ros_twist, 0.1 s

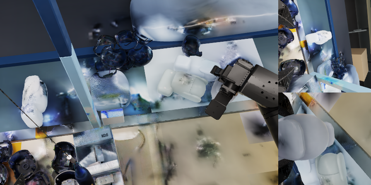R 604 -381 148, 38 -29 -88, 67 74 5, 87. L 381 335 233, 79 -21 -57, -26 -96 -1, 92. Camera 195 -4 1014, 43 -6 -90, -14 -99 0

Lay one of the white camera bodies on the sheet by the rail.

right_twist: {linear: {x: 0.013, y: 0.018, z: 0.003}, angular: {x: 0.00, y: -0.03, z: 0.02}}
right_gripper: {position: 0.046}
left_twist: {linear: {x: 0.000, y: 0.000, z: 0.000}, angular: {x: 0.00, y: 0.00, z: 0.00}}
left_gripper: {position: 0.092}
